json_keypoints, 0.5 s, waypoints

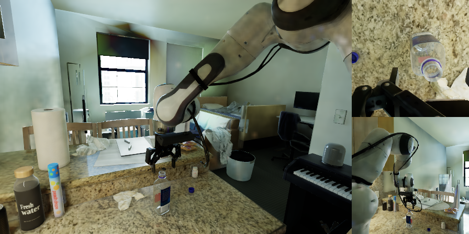R 575 182 187, -2 -1 -100, -5 100 0, 89. Camera -15 469 541, 85 -48 -19, -49 -87 3
{"arm": {"points": [577.6, 182.4, 306.7, 577.8, 127.5, 187.0, 572.8, 236.0, 186.5]}}

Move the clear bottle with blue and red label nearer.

{"arm": {"points": [579.8, 187.0, 286.4, 581.6, 131.9, 166.7, 580.0, 240.4, 166.0]}}
